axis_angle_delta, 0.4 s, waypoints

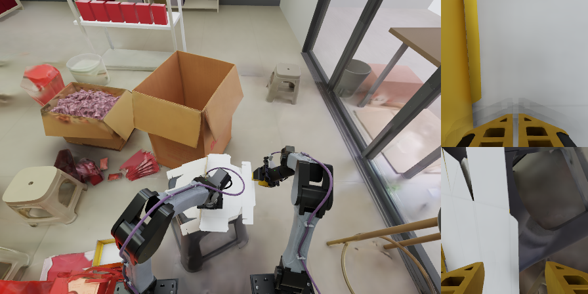R 413 -210 508, 15 66 -74, -10 -74 -67, 43. L 304 9 522, 27 -3 -96, -11 -99 0, 0. Camera -65 -1 1345, 63 -4 -77, -5 -100 2

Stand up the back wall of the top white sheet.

right position: 1.1 1.5 1.0; rotation: -0.32 -0.70 -0.64 3.7; gripper: 4.4
left position: -1.0 -0.5 -3.5; rotation: -0.45 -0.03 -0.89 2.5
